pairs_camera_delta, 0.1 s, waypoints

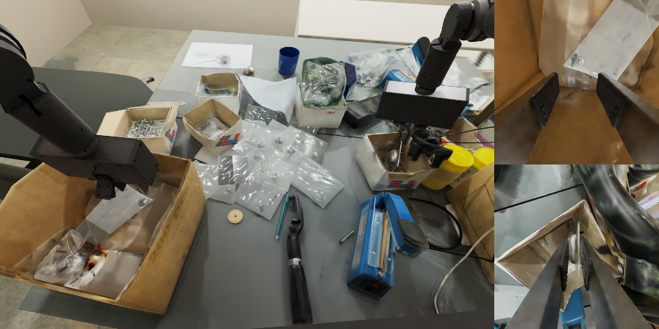R 423 -74 641, 22 57 79, 87 26 -42, 12. L -238 43 491, 1 44 90, -99 -10 6, 42. Base. Head -3 54. Camera 585, 0 -59 -81

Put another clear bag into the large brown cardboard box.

R: position x=-21 y=-2 z=-27 rotation rx=-0.9 ry=-3.7 rz=-3.6 grip=-2 | L: position x=+8 y=-38 z=-38 rotation rx=+0.7 ry=+0.1 rz=-0.4 grip=+6 | base forward=+0 left=+0 turn_left=+0.1 | head pan=+0.1 tilt=-0.7
